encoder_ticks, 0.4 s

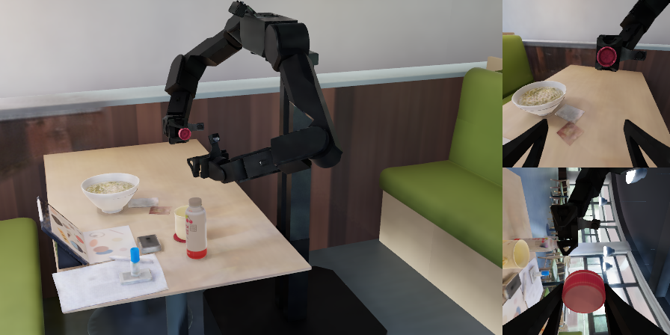R joints -42 45 99 -89 37 -44 -36, 393 -63 273, -9 99 10, 1 -10 100, 40. L joints 0 -47 -41 99 23 -32 24, 378 115 237, 33 -94 -2, -94 -33 1, 79. Torso joints 0. Base. Camera 793 1915 879, -29 -89 -34, -95 31 0
1570,2563,3173,1038,2471,1547,1638,40,2045,1508,1584,3174,2311,1686,2327,79,0,0,0,2048

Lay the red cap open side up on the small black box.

1570,2563,3173,1038,2471,1547,1638,0,2115,1561,1561,3177,2321,1622,2261,71,0,0,0,2048
